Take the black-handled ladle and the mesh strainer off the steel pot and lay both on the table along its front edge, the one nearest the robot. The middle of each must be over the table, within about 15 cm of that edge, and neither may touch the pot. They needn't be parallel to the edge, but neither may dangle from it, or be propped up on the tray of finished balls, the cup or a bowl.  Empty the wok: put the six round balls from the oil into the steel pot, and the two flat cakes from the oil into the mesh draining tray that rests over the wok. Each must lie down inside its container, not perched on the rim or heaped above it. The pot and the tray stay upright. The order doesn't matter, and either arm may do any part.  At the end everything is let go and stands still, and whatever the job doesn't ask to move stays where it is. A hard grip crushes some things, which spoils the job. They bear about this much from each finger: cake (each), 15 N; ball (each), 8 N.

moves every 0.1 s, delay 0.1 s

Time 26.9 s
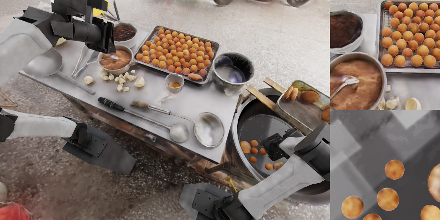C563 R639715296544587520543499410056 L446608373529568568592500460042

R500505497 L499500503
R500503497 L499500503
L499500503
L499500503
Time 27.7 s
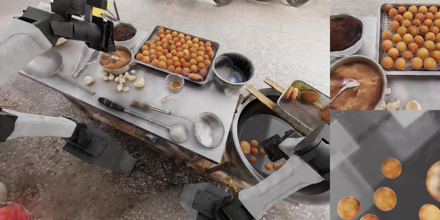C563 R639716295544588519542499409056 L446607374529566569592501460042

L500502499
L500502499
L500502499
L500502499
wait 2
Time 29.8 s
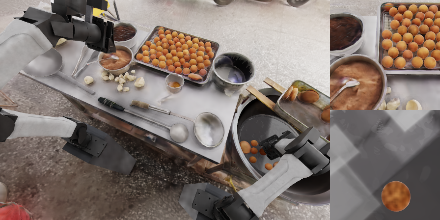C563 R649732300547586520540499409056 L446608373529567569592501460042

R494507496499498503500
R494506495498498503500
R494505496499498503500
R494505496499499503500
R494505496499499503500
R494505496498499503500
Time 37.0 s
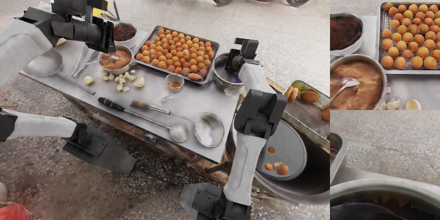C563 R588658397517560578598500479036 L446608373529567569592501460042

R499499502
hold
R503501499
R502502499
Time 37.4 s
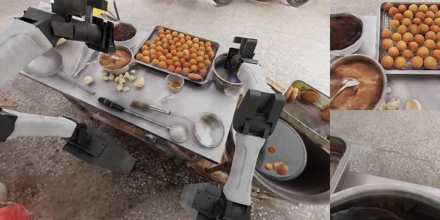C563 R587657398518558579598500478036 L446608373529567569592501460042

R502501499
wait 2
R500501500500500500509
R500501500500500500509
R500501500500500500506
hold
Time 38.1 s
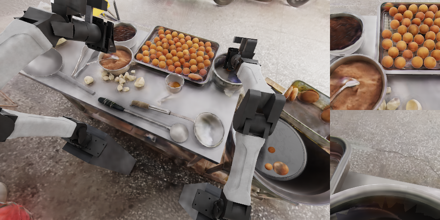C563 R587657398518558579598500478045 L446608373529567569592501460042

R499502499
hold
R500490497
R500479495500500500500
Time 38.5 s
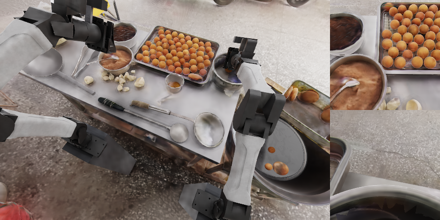C563 R587657398518558579598500478045 L446608373529567569592501460042

R499466489
R498452483
R499435471
R501421463
R506416450503500499500
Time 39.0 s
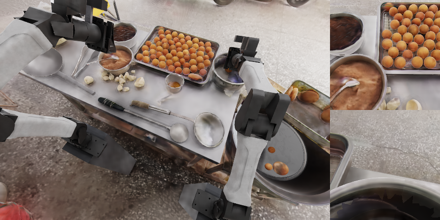C563 R586652393518561577598500478045 L446608373529567569592501460042

R511420442502501500500
R515436431499504501500
R516451426497505502500
R516468419494507504500
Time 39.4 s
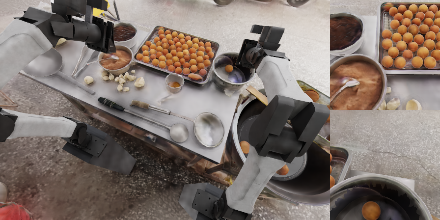C563 R591630377522559578596500473045 L446608373529567569592501460042

R516477414492509506500
R517486410491512508500
R518491409491515509500
R518501408490517510500
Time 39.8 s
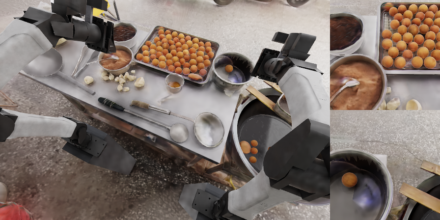C563 R598625352528565570592502462045 L446608373529567569592501460042

R519508410489519511500
R519519412488520511509
R520525414487521512509
R519533417487521512506
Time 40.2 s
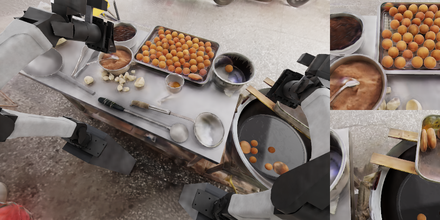C563 R607629326535575557582505443050 L446608373529567569592501460042

R520536420487521511500
R520541426488520510500
R521543431489520509500
R522549439491518508500
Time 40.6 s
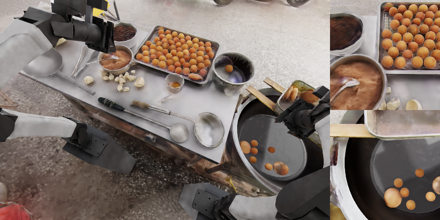C563 R616643302536586537565505424054 L446608373529567569592501460042

R525556446491517507500
R527565455492514506500
R528568461493511504500
R530569470496508501500
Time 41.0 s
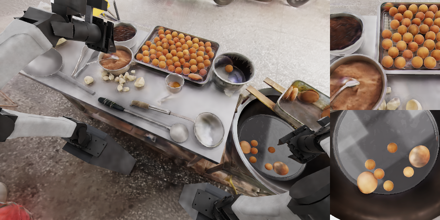C563 R624663284532593519548502413054 L446608373529567569592501460042

R533569476498505498500
R535568485500502496500
R536568491502499495500
R535560498503498494500
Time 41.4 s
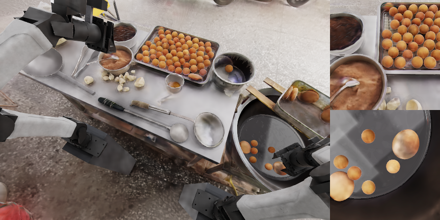C563 R630689274527595512541499409054 L446608373529567569592501460042

R536551504504497493500
R536536510504497491500
R535526514505497491500
R528518513504497493500
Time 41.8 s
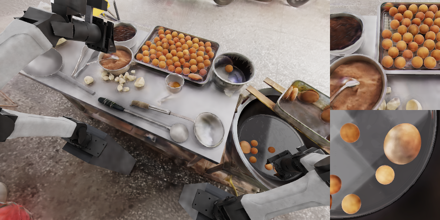C563 R636709272528595510541498409054 L446608373529567569592501460042

R522515510504497495500
R514506506503498497500
R509500504502498498500
R507496503502498498500
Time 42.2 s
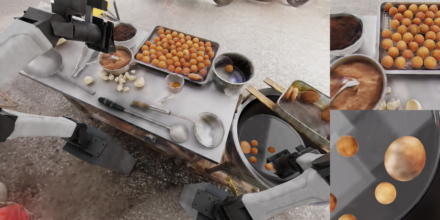C563 R641715275532594512541498409054 L446608373529567569592501460042

R507495503502498498500
R506495502
R505495502
R504496502
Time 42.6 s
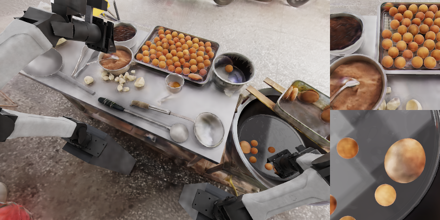C563 R641715275532594513542498409054 L446608373529567569592501460042

R504496502
R503496502
R502496502
R502497501
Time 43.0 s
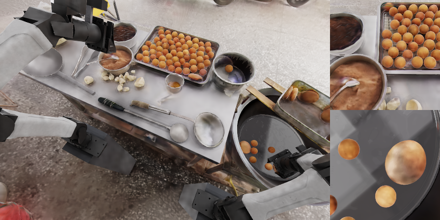C563 R642715275532594514543499410054 L446608373529567569592501460042

R502497501
R502497501
R502497500
R502497500
R502497501
R501497501
R501497501
R501497501
R501497501
R501498500
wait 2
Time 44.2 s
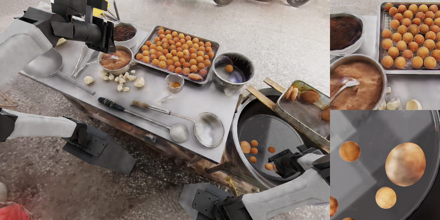C563 R643714275533593515543499410054 L446608373529567569592501460042

R498501499
hold
R501507500
R504513501
R508524503
R509537503
R503548500499500504500
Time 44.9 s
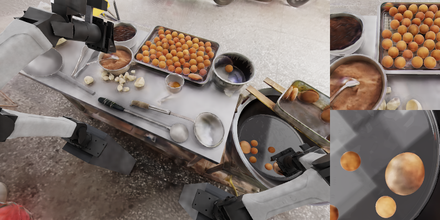C563 R647714277536592516543499410054 L446608373529567569592501460042

R497552497498500505500
R495545496498500505500
R497538498499500503500
R498530499
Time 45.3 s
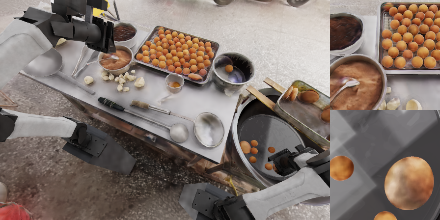C563 R650725278534593515543499410054 L446608373529567569592501460042

R498527499
R495526497
R493525497499500503500
R490523495498500504500
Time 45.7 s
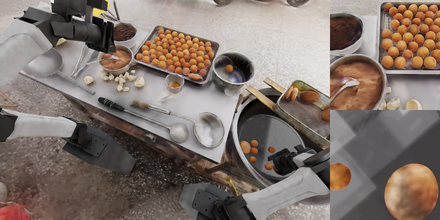C563 R652728279536592516543499410054 L446608373529567569592501460042

R489521495498500504500
R488519494498500504500
R487519493498500504500
R486519493498500504500
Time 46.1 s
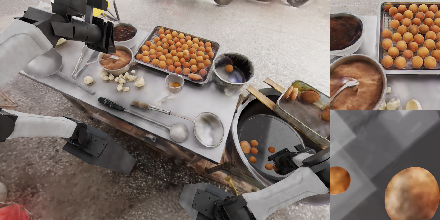C563 R653729280536592516543499410054 L446608373529567569592501460042

R486519493498500504500
R487517494498500504500
R492511496
R498503499
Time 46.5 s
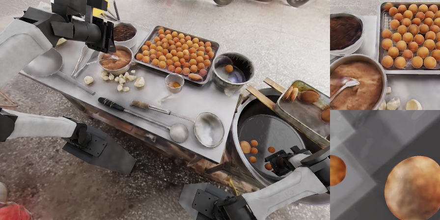C563 R650734278533593514543499410054 L446608373529567569592501460042

R502498501
R503497501
R502497501
R502498500
R501498500
R501498500
R501498500
R501498500
R501498500
R501498500
R501498500
hold
R501498500
hold
R501498500
R501498501
R501498501500500500478
R501498501500500500478
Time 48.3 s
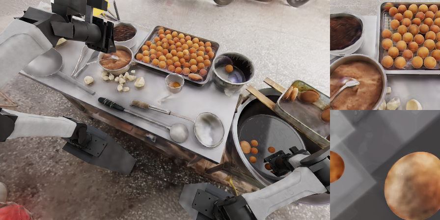C563 R649734278532594514543499410048 L446608373529567569592501460042

R502498501501500499490
R502498501
R502498501
R502498501
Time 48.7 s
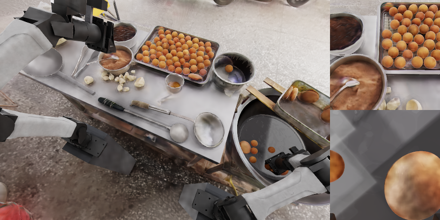C563 R649734278532594514543499410033 L446608373529567569592501460042

R502498501
R502498501
R502499501
hold
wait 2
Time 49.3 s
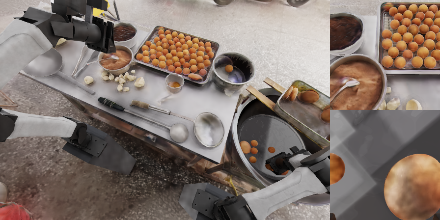C563 R650734278533593515543499410033 L446608373529567569592501460042

hold
hold
R499491500
R500481500
R497467500
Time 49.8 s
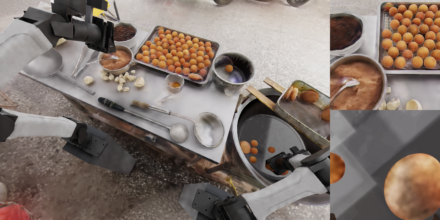C563 R649733278533593515543499410033 L446608373529567569592501460042

R495457499
R488447498
R481442497
R475436498
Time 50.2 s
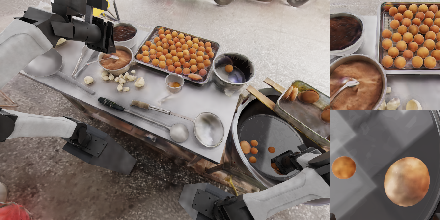C563 R649718278535592516543499409033 L446608373529567569592501460042

R471433500499499503500
R469430504499499502500
R466430508500498502500
R464432511500498501500
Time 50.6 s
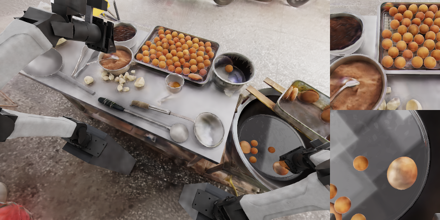C563 R644693278538591518544500410033 L446608373529567569592501460042

R463434512501498500500
R461436514501498500500
R460438516501498499500
R460441521501497498500
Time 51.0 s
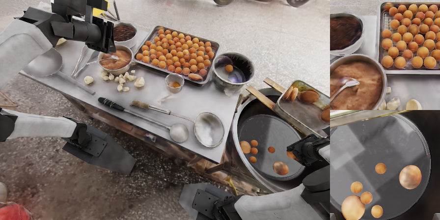C563 R636667285544586526548501412033 L446608373529567569592501460042

R459444523501497497500
R459448528501497497500
R462448533502498496500
R467448540503499494500
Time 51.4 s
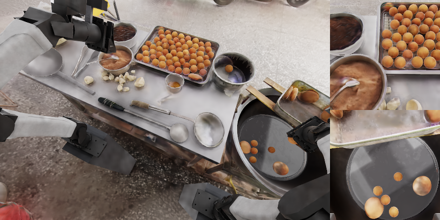C563 R625646295549580534555502417033 L446608373529567569592501460042

R470447546504499492500
R470452551504499491500
R471457554504500491500
R472466558504501492500
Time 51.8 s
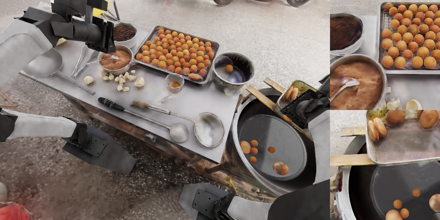C563 R614627313554572545562502422033 L446608373529567569592501460042

R475475562503501492500
R479491567501502493500
R480504569499502494500
R482514572499502494500
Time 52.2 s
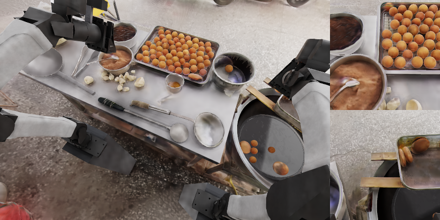C563 R604615336558561554567503425033 L446608373529567569592501460042

R484518573500503494500
R487526573501503495500
R489532574501503495500
R493540566501504497500
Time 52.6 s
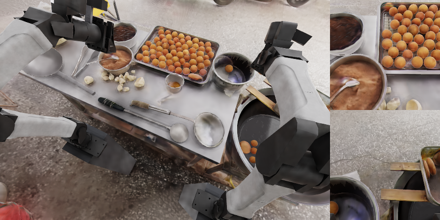C563 R598619359560558556568500427033 L446608373529567569592501460042

R496545559500504498500
R499548547499504499500
R501548540499504499500
R501549532499503499500
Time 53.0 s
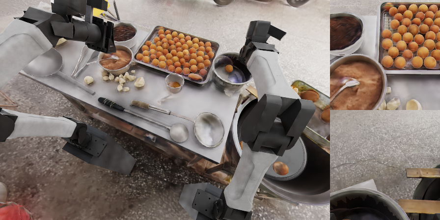C563 R596631378561556556568499426033 L446608373529567569592501460042

R500551529
R500549525
R500547523
R500541518
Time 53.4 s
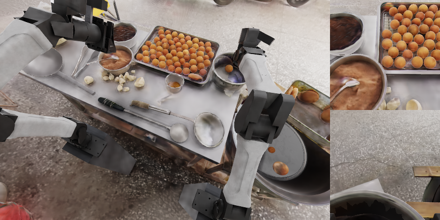C563 R598643385562556555567498426033 L446608373529567569592501460042

R500536515
R500530512
R500526511
R499522508
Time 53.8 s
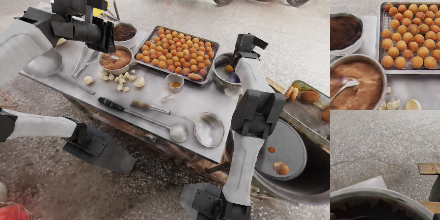C563 R598650388562556555567498426033 L446608373529567569592501460042

R499519506
R499518504
R499518504
R498519503
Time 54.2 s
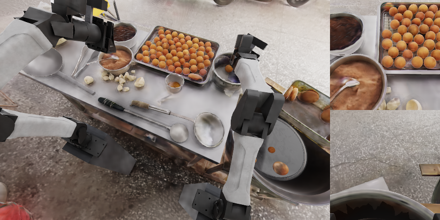C563 R598651389562556555567499426033 L446608373529567569592501460042

R498519503
R498518502
R497513501
R497505500
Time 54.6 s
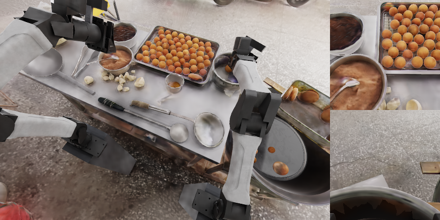C563 R599655390563556554566498425033 L446608373529567569592501460042

R498497500
R500495500
R501495500
R501495500
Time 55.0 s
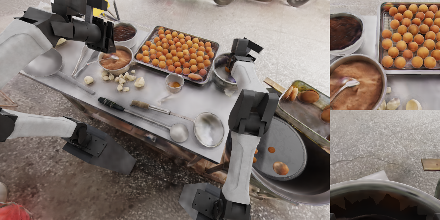C563 R598657390563556554566497425033 L446608373529567569592501460042

R501496500
R501496499
R501497499
R501497499
R501497499
R500497500
R500497500
R500497500
R500497500
R500497500
R499497500
R500497500
R500497500500500500509
R500497500500500500509
R499497500500500500506
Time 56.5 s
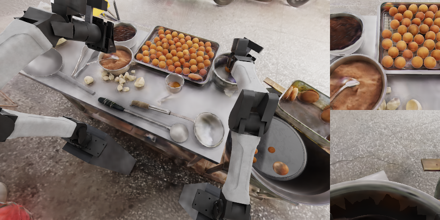C563 R598657390563556553566497425039 L446608373529567569592501460042

R500498500
hold
hold
R499488499501500500500
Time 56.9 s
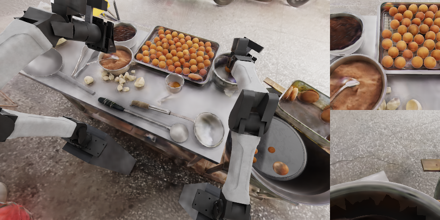C563 R598656390563556553566497425042 L446608373529567569592501460042

R498477498
R497465494
R497456492
R497452489
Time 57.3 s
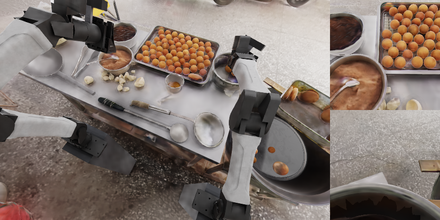C563 R597652389563557553566497425042 L446608373529567569592501460042

R497453487
R497458481
R498463476
R502465466
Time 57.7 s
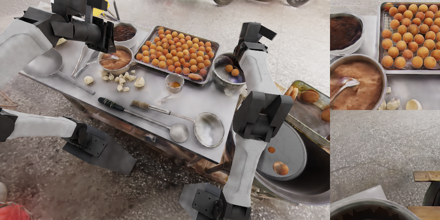C563 R597634385563554555566500425042 L446608373529567569592501460042

R506469458496500501500
R514478445494501502500
R524484436494501503500
R533502429494502504500
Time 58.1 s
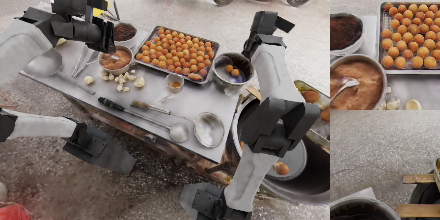C563 R598619372564554555565500424042 L446608373529567569592501460042

R536514429495501504500
R536530436496500504500
R534540443497499504500
R534548450498499504511
